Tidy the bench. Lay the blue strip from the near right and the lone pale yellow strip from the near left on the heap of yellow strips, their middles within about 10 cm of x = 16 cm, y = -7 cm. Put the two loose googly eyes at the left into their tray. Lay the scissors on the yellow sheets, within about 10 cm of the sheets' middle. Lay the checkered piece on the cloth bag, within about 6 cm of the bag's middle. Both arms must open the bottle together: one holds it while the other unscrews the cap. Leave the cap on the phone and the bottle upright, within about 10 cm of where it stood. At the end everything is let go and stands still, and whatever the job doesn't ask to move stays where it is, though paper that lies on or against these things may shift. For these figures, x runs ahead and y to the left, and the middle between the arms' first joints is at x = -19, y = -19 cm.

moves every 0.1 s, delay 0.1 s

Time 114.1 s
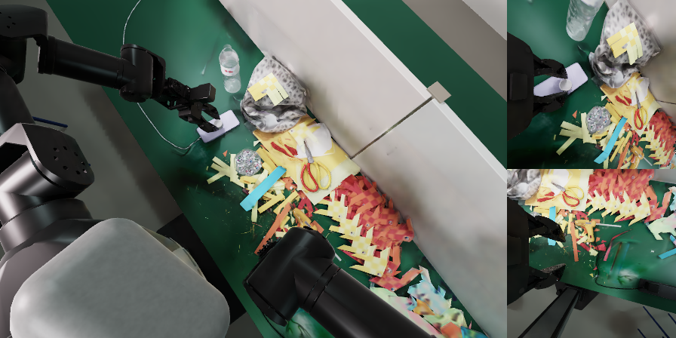C576 R515689240500600500434500425055e555577197 L470727351550587496492500400033e383606334

L497510502
L499504500499500500524
L498502499499500500524
L499501500500500500521
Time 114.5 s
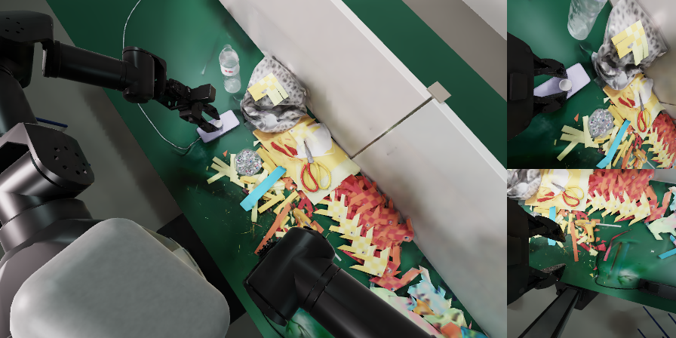C576 R515689240500600500434500425055e555577197 L469730352550587496492500400041e383609334

L499501499500500500509
L496495500
L494489500
L490477501
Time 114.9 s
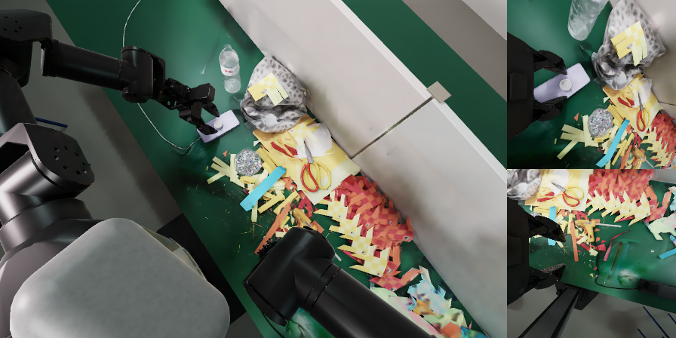C576 R515689240500600500434500425055e555577197 L469728352550586496492500400056e383606334

L488467500
L486463502
L486463502
L489472501e503462498
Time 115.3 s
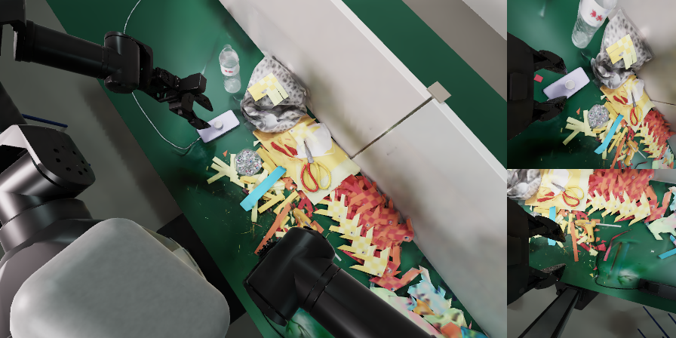C576 R515689240500600500434500425055e555577197 L464715353550586496492499400056e380594333

L492481501e506471500
L495493499
L498498499
hold
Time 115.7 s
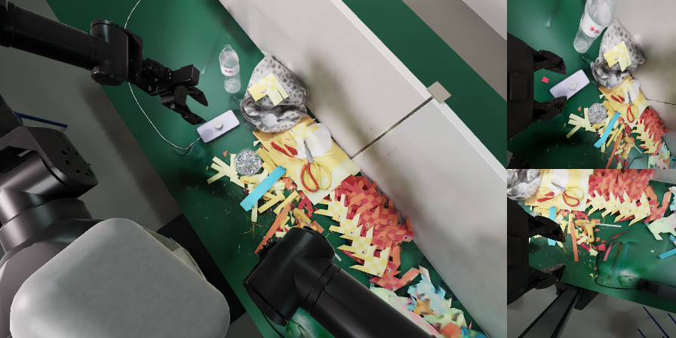C576 R515689240500600500434500425055e555577197 L461709353550587496492500400056e381584333

hold
hold
hold
hold
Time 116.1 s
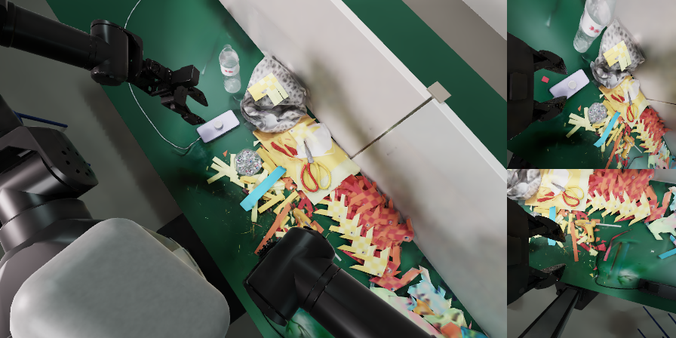C576 R515689240500600500434500425055e555577197 L461709353550587496492500400056e381584333

hold
hold
hold
hold
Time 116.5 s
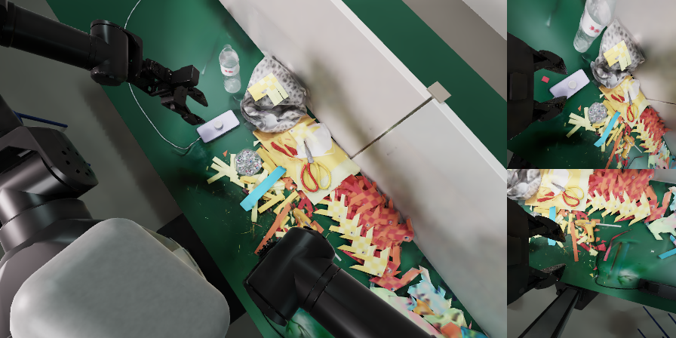C576 R515689240500600500434500425055e555577197 L461709353550587496492500400056e381584333

hold
hold
hold
hold
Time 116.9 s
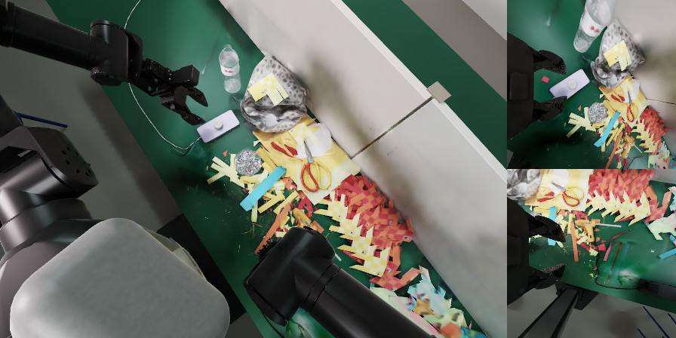C576 R515689240500600500434500425055e555577197 L461709353550587496492500400056e381584333

done
